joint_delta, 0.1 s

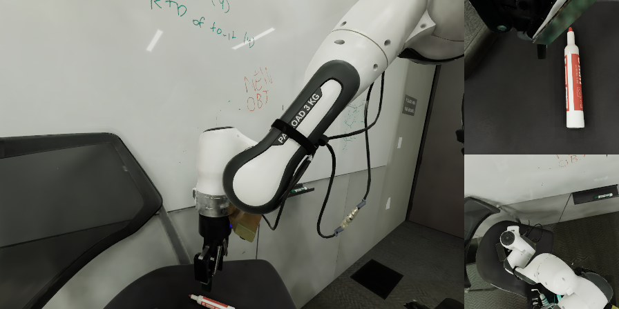R joints 23 25 19 -124 -17 146 7, 413 383 56, 0 0 -100, 74 -67 0, 63. Camera 46 519 408, 90 -41 -15, -40 -91 6

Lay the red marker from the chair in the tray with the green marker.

R500502499499499503500498
